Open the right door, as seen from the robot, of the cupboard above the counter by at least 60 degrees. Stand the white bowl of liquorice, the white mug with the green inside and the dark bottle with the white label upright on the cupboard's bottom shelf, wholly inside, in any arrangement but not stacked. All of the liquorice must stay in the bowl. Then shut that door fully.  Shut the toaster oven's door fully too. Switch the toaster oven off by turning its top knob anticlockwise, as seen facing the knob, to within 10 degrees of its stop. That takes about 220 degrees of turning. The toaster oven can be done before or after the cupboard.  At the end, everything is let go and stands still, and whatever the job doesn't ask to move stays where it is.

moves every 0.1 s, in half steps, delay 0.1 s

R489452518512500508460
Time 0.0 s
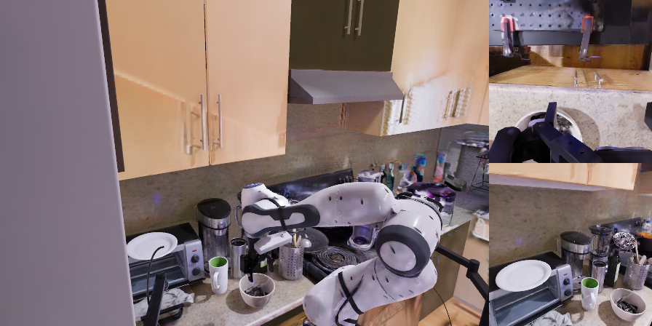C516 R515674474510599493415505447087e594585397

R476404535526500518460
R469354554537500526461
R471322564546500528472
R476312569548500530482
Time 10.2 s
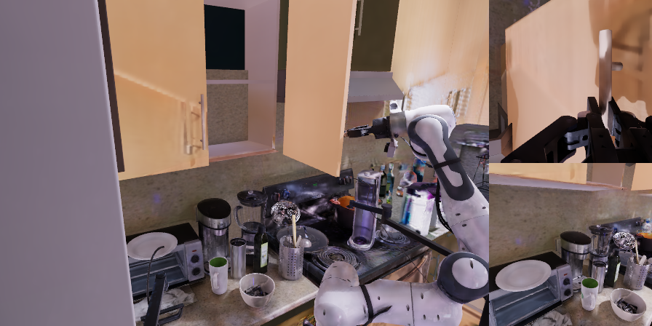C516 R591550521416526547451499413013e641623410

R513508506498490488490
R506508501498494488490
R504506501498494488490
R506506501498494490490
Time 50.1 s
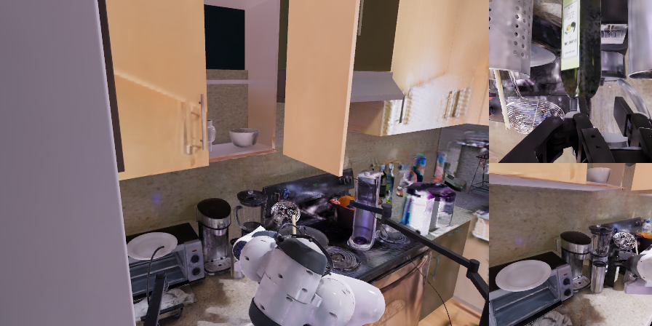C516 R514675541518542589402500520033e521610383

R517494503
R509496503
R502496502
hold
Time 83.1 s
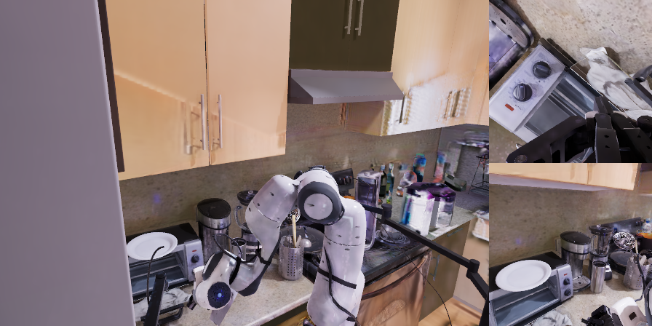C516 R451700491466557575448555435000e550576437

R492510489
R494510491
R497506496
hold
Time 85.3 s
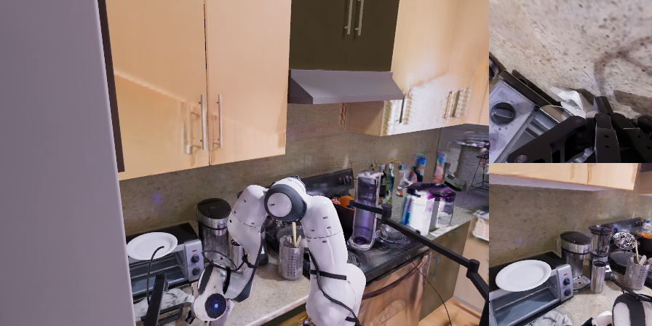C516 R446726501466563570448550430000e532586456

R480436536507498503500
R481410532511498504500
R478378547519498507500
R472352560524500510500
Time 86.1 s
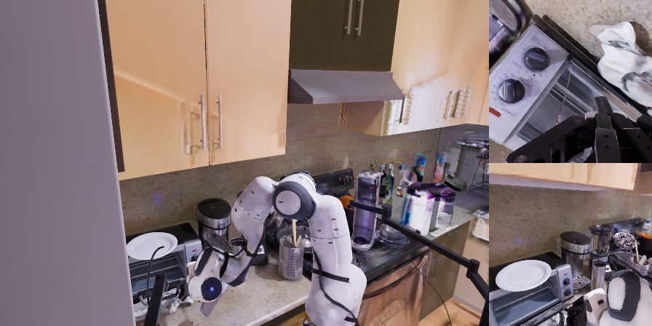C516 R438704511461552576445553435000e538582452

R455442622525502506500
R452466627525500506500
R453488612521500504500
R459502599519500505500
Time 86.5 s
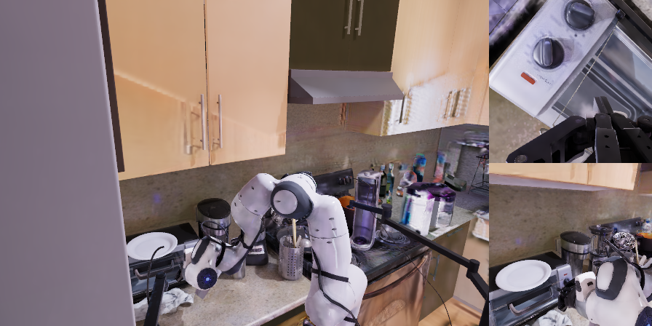C516 R432693528459540582442558443000e537583455

R471510564511500504500
R482510536507500503500
R488508514
R494504509
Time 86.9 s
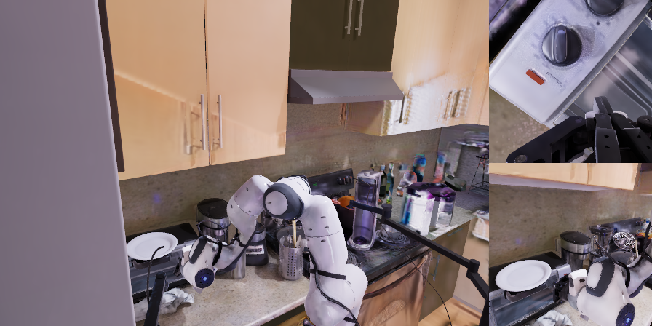C516 R429693537458534584441561447000e533587460

R494504509
R494504509
R494504509
R494504509
R519498480500500500534
R546492453500500498534
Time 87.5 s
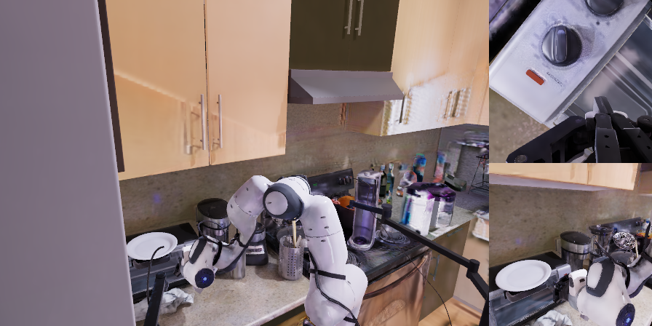C516 R429693537458534584441561447001e534587460

R572502446502500500530
R594506444506500501521
R603512473516502507511
R606520499523502514500
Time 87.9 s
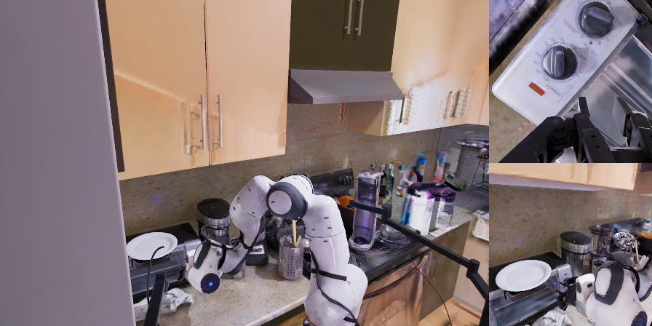C516 R435696532458533585442561447033e535585458

R576514529523502516500
R546510553519502515500
R513506561512500510500
R493506564507500505500
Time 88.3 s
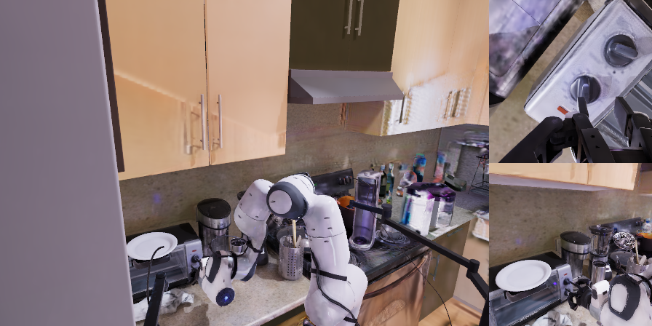C516 R446698537457519588436562455034e536585459

R488508547
R491508528
R494508513
R499508504
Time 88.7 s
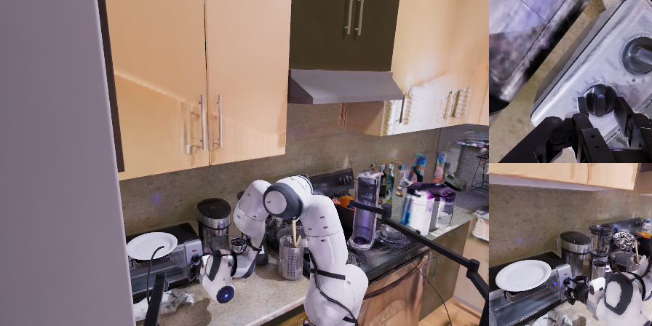C516 R444698542456517588435562456034e534587462

R501506504
R501506504
R501506504
R503506504
R502504502
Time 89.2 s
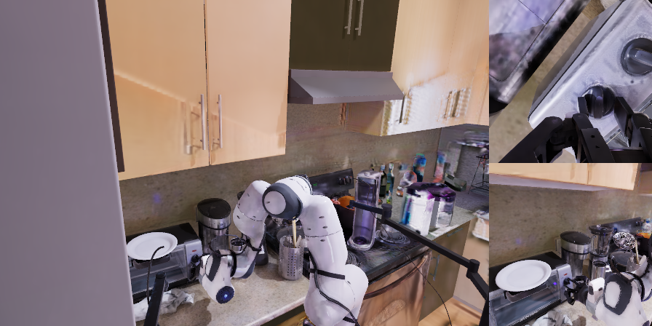C516 R444698543456518588436562456034e534587462

hold
hold
hold
hold
R500498500500500500466
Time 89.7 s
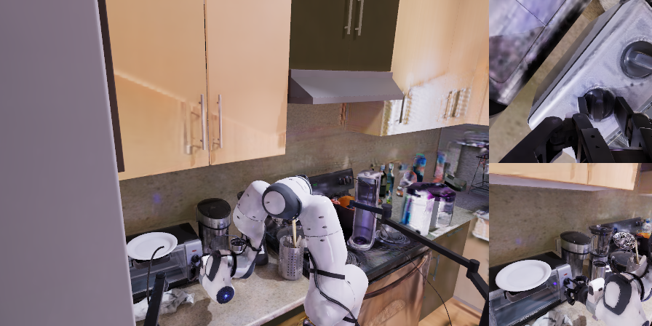C516 R444699543457518588436562456034e534588462

R500498500500500500466
R500498500500500500470
R500500500500500500480
R500502498500500500490
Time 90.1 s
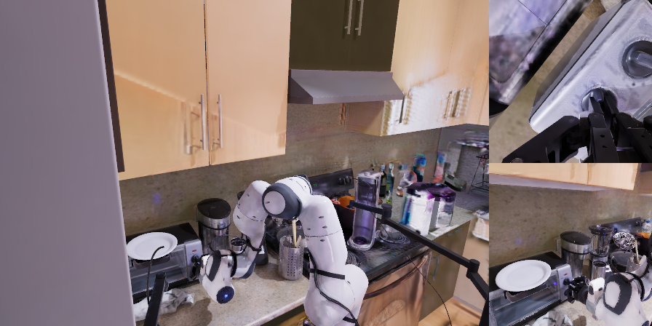C516 R444698543457517588435562456010e534588462

R500502498500500500490
R500502498500500500490
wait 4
R500502498513494471490
R500502498526488444490
R500502498546482406490
R498502498558476382490
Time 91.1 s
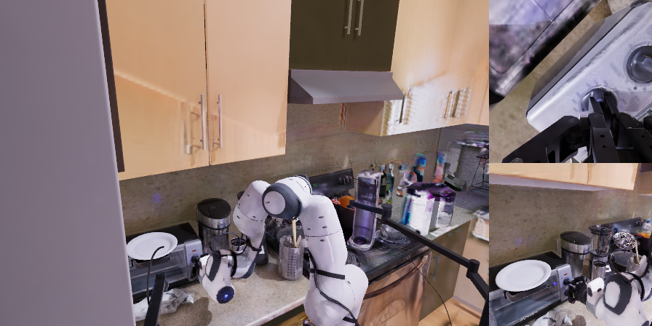C516 R445698543456517588452579461010e534588462

R498502498565474364490
R498502498564474362490
R498502498548482394490
R498502498549482391490
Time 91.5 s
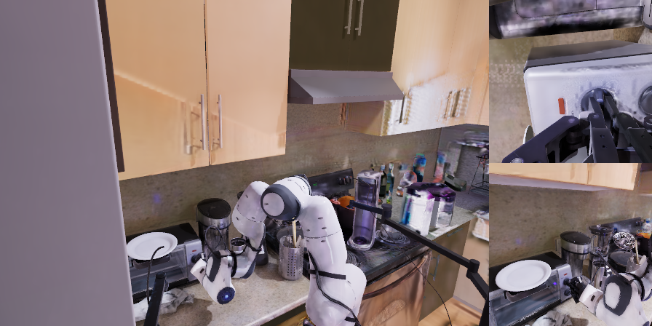C516 R445698543456516588513598489010e533588460

R498502498554480382490
R498502498558478374490
R498504498543484403490
R498504498547484398490
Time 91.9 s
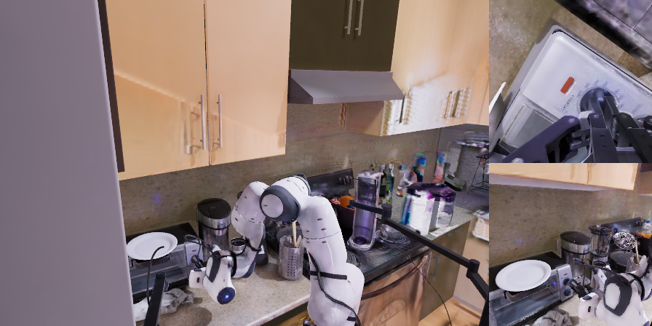C516 R444697543455516588559579515010e532587459

R498504498552482385490
R498504498558480374490
R498504498543486403490
R498504498547486398490
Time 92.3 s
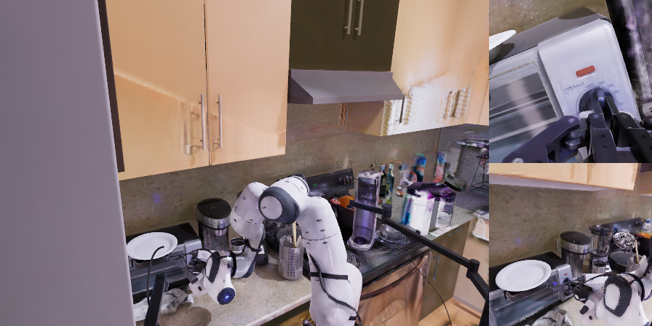C516 R444697543455516588589522541010e531587457

R498504498552484385490
R498504498558482374490
R500506498543486403490
R500504498547486398490
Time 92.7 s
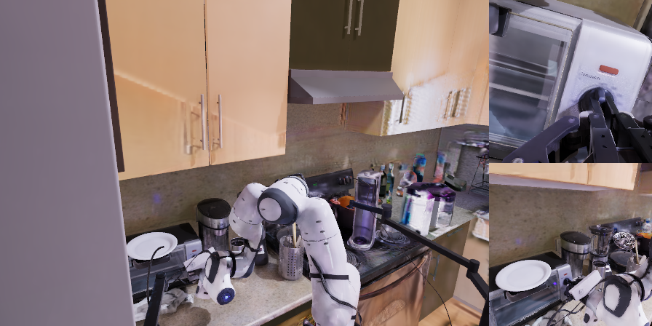C516 R444697543455516588579461547009e530587456

R500504498553484387490
R500504500562480369490
R500504500557482380490
R500504500551484391490
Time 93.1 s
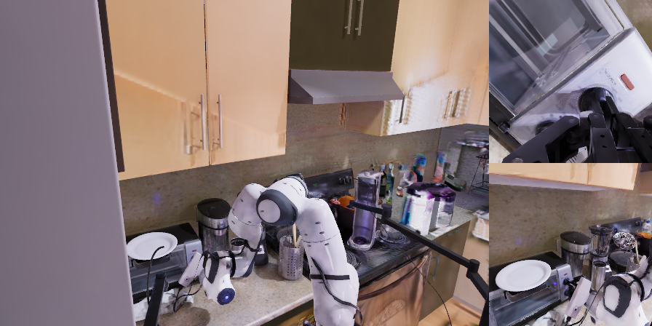C516 R443698542455516588537414535010e529587454

R500504500539488414490
R500504500532492431490
R500504500526494442490
R500504500523494447490
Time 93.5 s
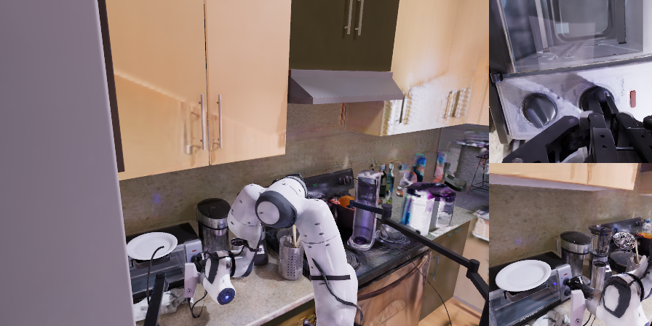C516 R443698542455516588498402517010e528588453

R500500500500500500490
R500500500500500500490
hold
R502498500
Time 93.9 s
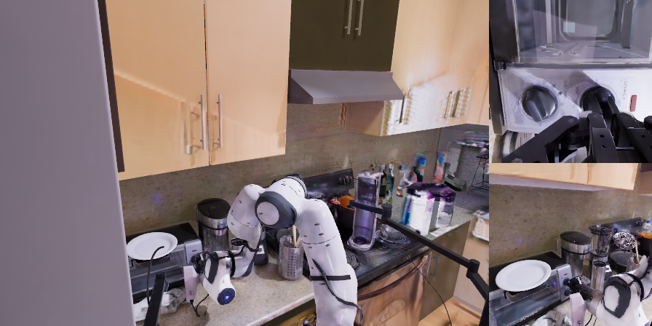C516 R443698542455516588494401515011e528588453

R502498498
R504496497
R505496495
R505494495
R507492495
R507492495
R507492495502500498525
R507494495502500498525
R507492495502500498525
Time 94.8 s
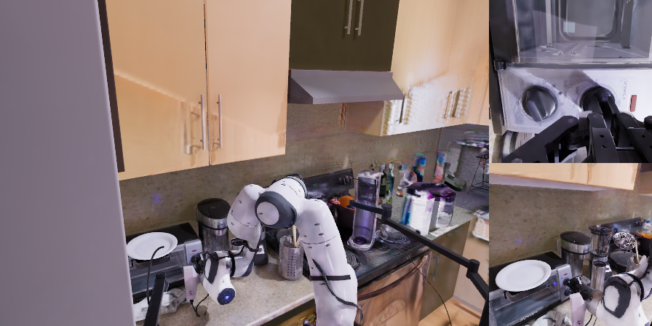C516 R443698542455516588493401515020e528588453

R507492495500500500515
R532486452500500500506
R557480410498500498500
R563470389
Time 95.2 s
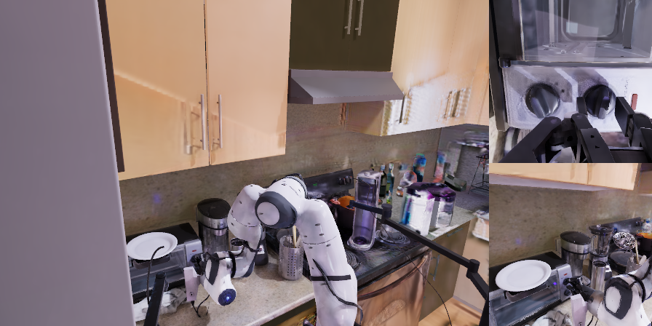C516 R445699540455517588492401515035e529587452

R565460387501504504500
R549460420503504504500
R535468455503504504500
R524478486502506502500
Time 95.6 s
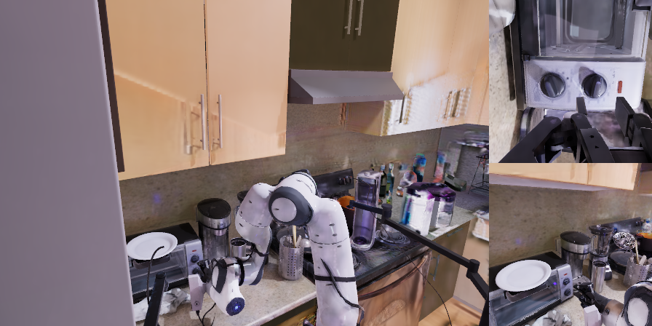C516 R451696524453518587492402516036e536581446

R516484499502506502500
R511488502502506502500
R509490503502506502500
R506492501
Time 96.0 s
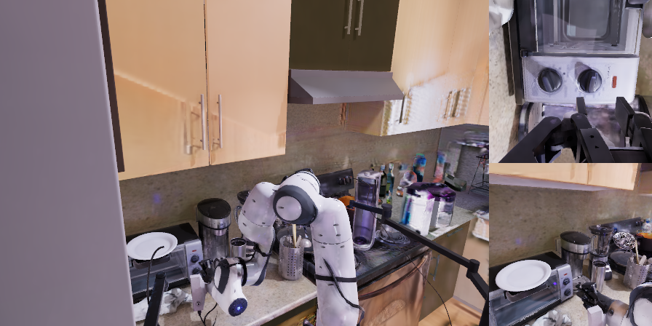C516 R453695524454517587492402515036e538580445

R504494499
R502496502
R502498502
R503498504
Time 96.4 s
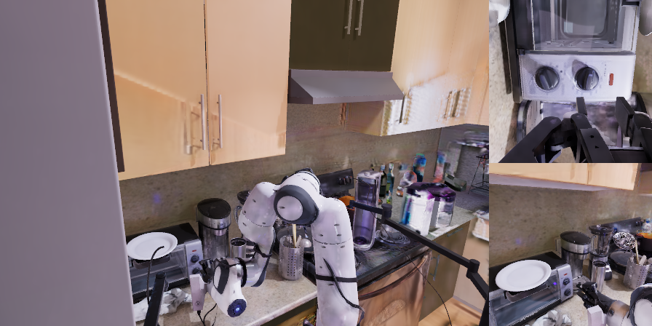C516 R453694524455516588493401515036e538580444

hold
hold
hold
hold
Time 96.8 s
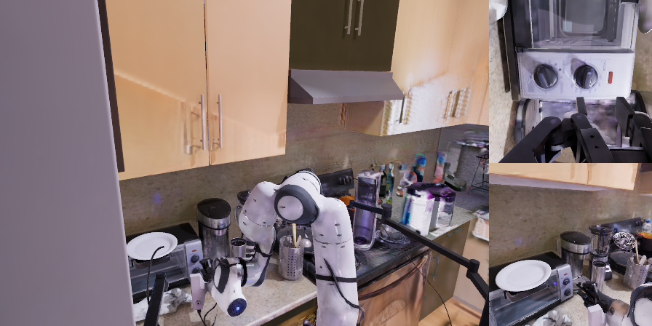C516 R453694524456516588493401515036e539580445

hold
hold
hold
hold
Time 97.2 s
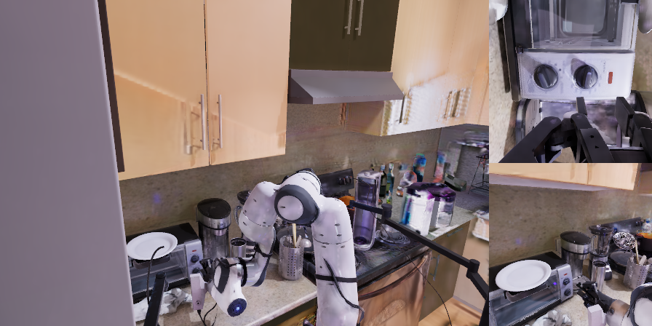C516 R453694524456516588493401515036e539580445

hold
hold
hold
hold
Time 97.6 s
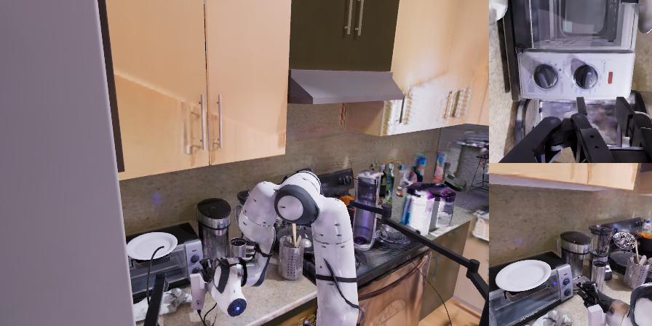C516 R453694524456516588493401515036e539580445

hold
hold
hold
hold
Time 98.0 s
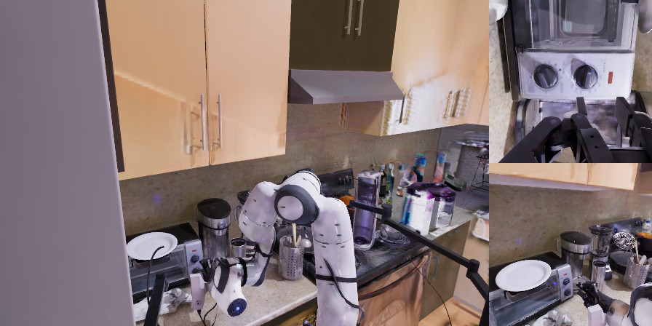C516 R453694524456516588493401515036e539580445

done
